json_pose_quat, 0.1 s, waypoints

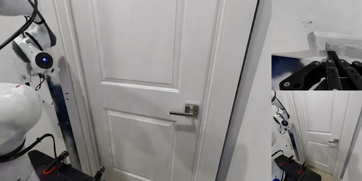R 462 513 474, 41 87 -28, 12 25 96, 0. Camera -93 -414 690, 83 40 -39, 42 -91 -3
{"arm": {"position": [0.462, 0.513, 0.474], "rotation": [0.132, 0.174, 0.780, 0.587], "gripper": 0.000}}

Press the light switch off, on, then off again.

{"arm": {"position": [0.460, 0.502, 0.481], "rotation": [0.128, 0.169, 0.777, 0.593]}}
